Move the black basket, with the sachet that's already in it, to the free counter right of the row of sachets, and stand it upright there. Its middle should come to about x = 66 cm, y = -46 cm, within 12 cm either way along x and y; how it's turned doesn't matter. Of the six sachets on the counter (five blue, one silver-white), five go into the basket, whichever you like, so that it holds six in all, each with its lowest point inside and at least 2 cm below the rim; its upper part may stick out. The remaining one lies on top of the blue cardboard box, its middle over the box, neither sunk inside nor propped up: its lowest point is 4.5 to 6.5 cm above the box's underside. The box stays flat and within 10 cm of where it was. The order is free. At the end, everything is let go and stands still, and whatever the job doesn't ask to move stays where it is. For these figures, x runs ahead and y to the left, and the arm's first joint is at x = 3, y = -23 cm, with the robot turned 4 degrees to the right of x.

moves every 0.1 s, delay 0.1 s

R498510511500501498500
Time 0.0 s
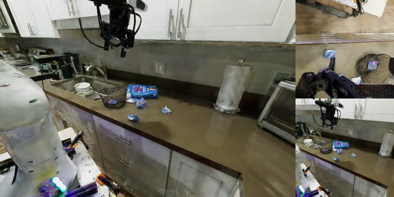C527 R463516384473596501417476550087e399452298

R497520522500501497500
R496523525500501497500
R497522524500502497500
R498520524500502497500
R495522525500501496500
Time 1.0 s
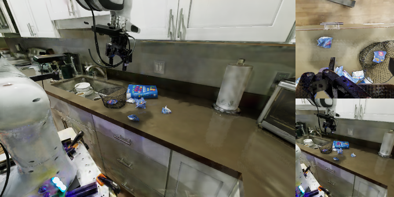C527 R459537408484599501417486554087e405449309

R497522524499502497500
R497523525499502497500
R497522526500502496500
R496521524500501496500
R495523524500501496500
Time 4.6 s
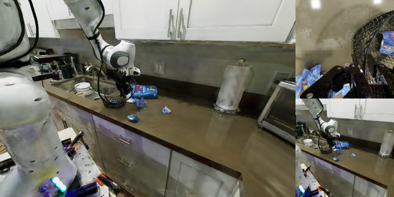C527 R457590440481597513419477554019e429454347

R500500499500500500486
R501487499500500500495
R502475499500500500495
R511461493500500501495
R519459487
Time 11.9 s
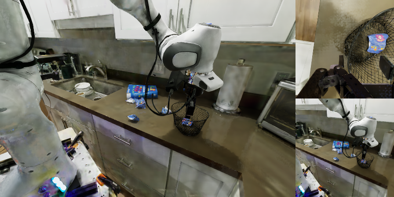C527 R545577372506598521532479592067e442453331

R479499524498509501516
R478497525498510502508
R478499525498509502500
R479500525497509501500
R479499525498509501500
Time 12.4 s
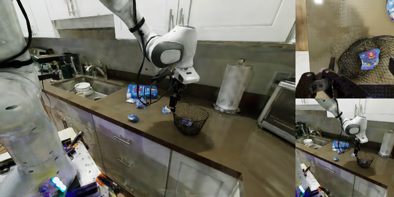C527 R534577386506598517548483586087e438452332

R479499525498509501500
R479500524498509501500
R479500525497510501500
R478500526498509501500
R479500525498509501500
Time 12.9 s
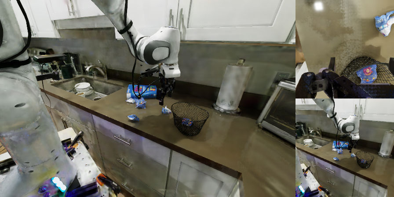C527 R522577402506599512563487577087e435452335

R479501524498509502500
R479501524497509502500
R479503526497509501500
R480504525497509501500
R479504524498509501500
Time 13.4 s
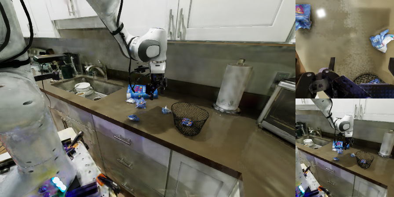C527 R512578413505600509574491567087e434452338

R480504524498509502500
R480504524497509501500
R480505525497509501500
R479504525498509501500
R480504524498510502500
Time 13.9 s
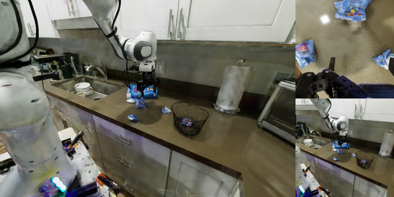C527 R499581428503600505585495552087e434454345

R480504524498509501500
R481504523497508501500
R485504518498507501500
R489502514498505501500
R495501508499503500500
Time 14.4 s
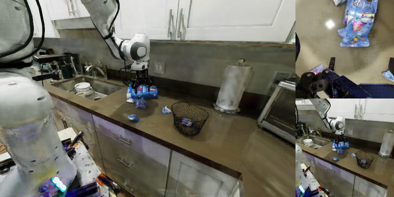C527 R491583438501600502591498541087e435456350

R494501506499503500500
R495500506499503500500
R493501508499503500500
R495501507
R496501505499502500500
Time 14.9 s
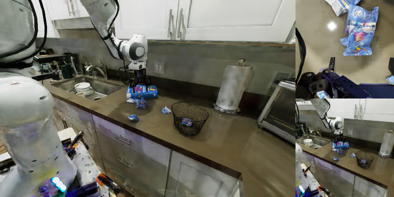C527 R487584442501600501593499537087e435457352

R496500505499502500500
R496500505498502500500
R497501505499502500500
R499501502
hold
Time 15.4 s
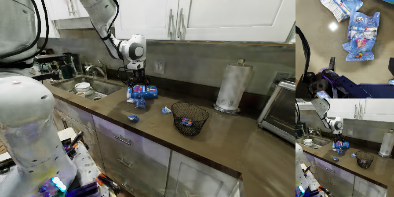C527 R485584444500600500594500534087e435458354

hold
hold
R503509500499503500500
R506519501499505500500
R507529502500504500500
R506531503
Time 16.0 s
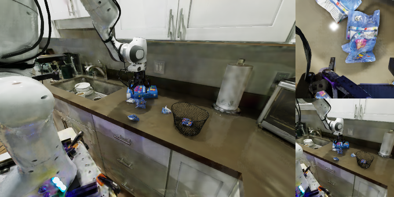C527 R487590444500600500596500530087e437460356

R502525501
R500522501
R500517501
R500515500
R501507500500500500460
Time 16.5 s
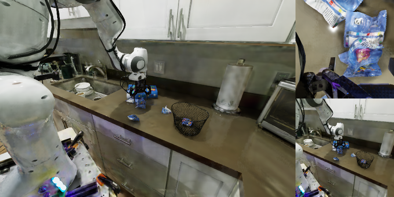C527 R487602444500600500596500529087e440465362

R501502500500500500460
R500499501500500500460
R500499500500500500460
R500500500500500500460
R500500500500500500460
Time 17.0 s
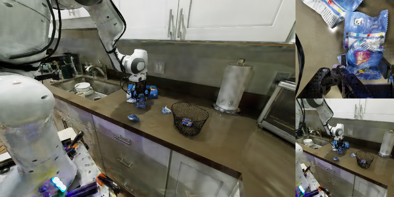C527 R488603445500600500596500529052e440465363

R501488499500500500460
R502475498500500500460
R509464491500496500460
R514464485500492499460
R519474481500491499490
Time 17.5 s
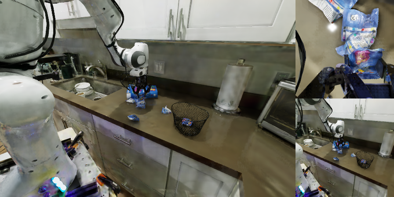C527 R491591442501600501594499534047e438461357

R519480482500490499490
R518481483500490500490
R519480483500491499490
R518479482500491499490
R518480482500491499490
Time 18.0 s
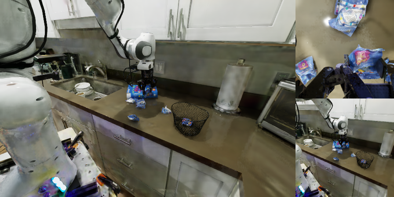C527 R501580434502600502587497550047e437457349

R519481482500491500490
R520480482500491500490
R510488490500495500490
R502496497
R497502502
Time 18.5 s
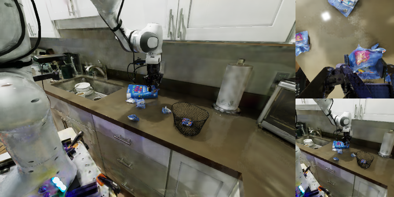C527 R508572427502600503580497559047e436454344

hold
hold
hold
R511500491500494500490
R520500483500489500490
R527501476500486500490
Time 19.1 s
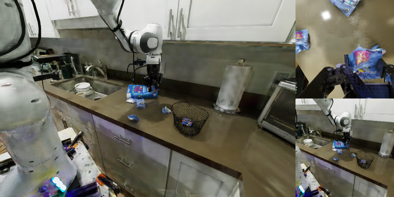C527 R511573424502600502575497566047e436455344

R524501477500485500490
R523500479499485500490
R525500477499485501490
R525500477499485501490
R525500477500485501490
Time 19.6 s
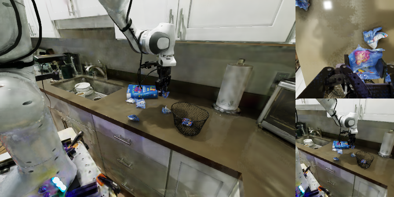C527 R523573413502600502556498582047e440455342

R524500478500485501490
R524500477500485501490
R525500478499485501490
R524500478499485500490
R524500478499485500490
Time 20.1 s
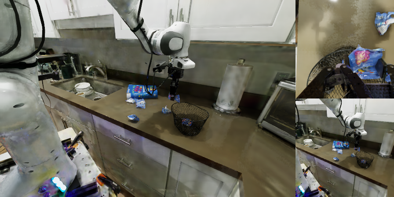C527 R536573401501600501531498595047e444456341

R524501477500485500490
R524508478500485501490
R523516479499486501490
R519518484499488501490
R511524492500494500490
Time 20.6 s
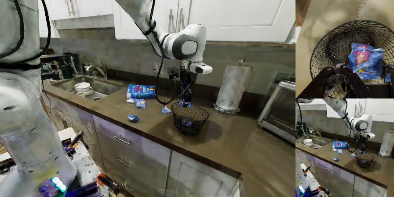C527 R548578388500600500503500600047e451460342

R504530497
R501535500
R502533501
R501524501
R500519501
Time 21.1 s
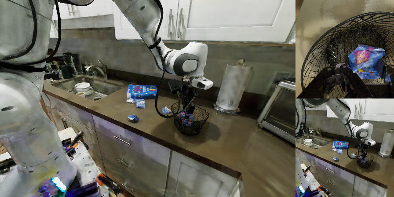C527 R550592387500600500502500600047e457464345

R499511501
R500509501
R500508500
R500511500
R500511500
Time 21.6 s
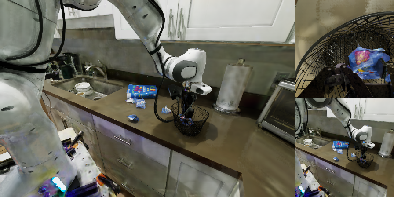C527 R550599387500600500502500600047e460467346

R499508501
R499506501
R500507501
R500507501
R500505500500500500516
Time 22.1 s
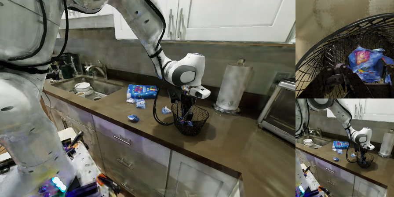C527 R550603387500600500502500600047e461468348

R500502501500500500516
R500500501500500500516
R500500501500500500510
hold
hold
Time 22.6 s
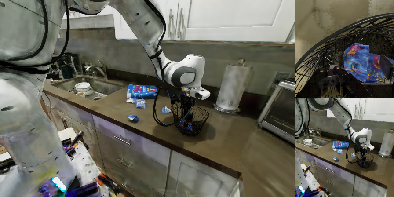C527 R550603387500600500502500600063e462469348

hold
hold
R500485500
R500471500
R498452499
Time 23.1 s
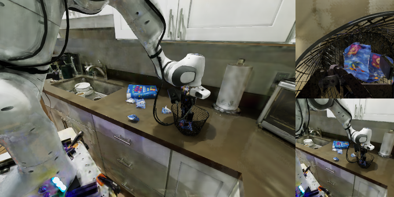C527 R550601388500600500502500600063e461468347

R498445498
R491453504500500500525
R485463510501500500525
R476483518502500500522
R472494521503500500513
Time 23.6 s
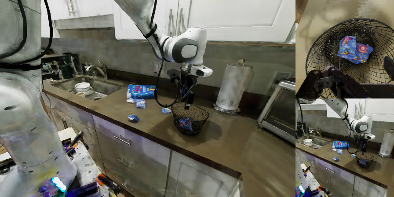C527 R545577392501600502502498600083e450459342

R471500521503500500500
R473499521503500500500
R472499521503501500500
R473500522503501500500
R472503522503500500500
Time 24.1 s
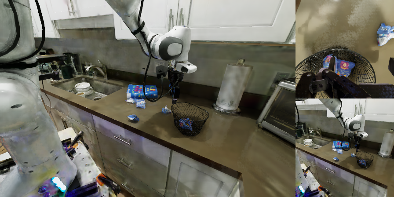C527 R531577404500600507503493600087e443456341

R472503522504500500500
R473503521504501500500
R473506521503501499500
R473507521503500500500
R474508522503500500500
